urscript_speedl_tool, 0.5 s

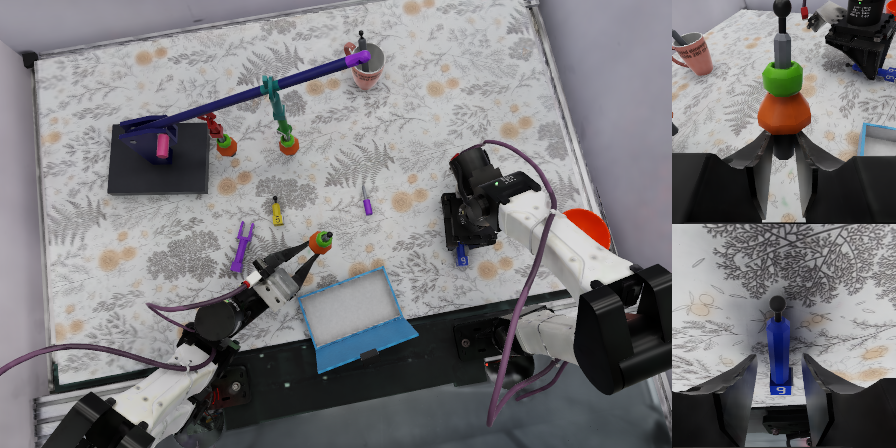R 246 868 124, -1 100 1, 100 1 5, 37. L -40 743 97, 77 -3 64, 63 14 -76, 18. Camera 883, 0 98 18, 100 0 0

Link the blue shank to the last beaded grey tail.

speedl(in_tool([-0.004, 0.002, -0.002, 0.00, 0.00, 0.00]), a=5) # right
rq_move(255) # right
speedl(in_tool([0.004, 0.008, 0.003, -0.07, 0.00, -0.03]), a=5) # left
rq_move(255) # left
